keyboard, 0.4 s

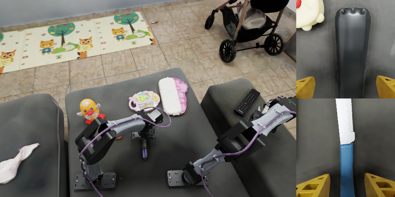R 542 755 331, 13 98 17, 82 -1 -57, 38. L -19 896 329, -6 99 11, 100 5 7, 71. Camera 935, 1 84 54, 100 -1 0

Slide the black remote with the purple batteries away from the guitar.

R> a1 r27 w1 z2 L> a1 f14 w2 x1
